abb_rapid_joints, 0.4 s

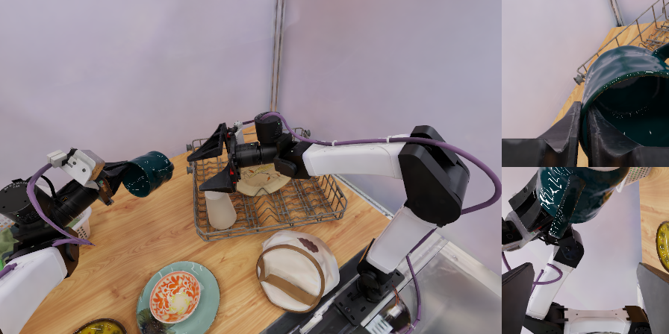R joints 17 87 57 19 -40 87, 370 -54 276, 53 83 -15, -13 -10 -99, 83. L joints -11 103 68 48 55 14, 465 82 294, 40 -91 13, -81 -42 -40, 6. Camera -47 89 684, 60 -41 -68, -57 -82 0
T_ROB_R: MoveAbsJ [16.6,86.8,57.0,19.0,-40.4,86.5], vmax, fine, tool0;
T_ROB_R: g_MoveTo 83.1;
T_ROB_L: MoveAbsJ [-10.6,102.9,68.4,47.5,54.7,13.7], vmax, fine, tool0;
T_ROB_L: g_MoveTo 5.5;

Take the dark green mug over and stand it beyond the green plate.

T_ROB_R: MoveAbsJ [17.4,89.0,72.6,-15.1,-37.4,56.2], vmax, fine, tool0;
T_ROB_R: g_MoveTo 84.1;
T_ROB_L: MoveAbsJ [-12.5,99.4,75.6,11.0,41.7,21.3], vmax, fine, tool0;
T_ROB_L: g_MoveTo 0.0;
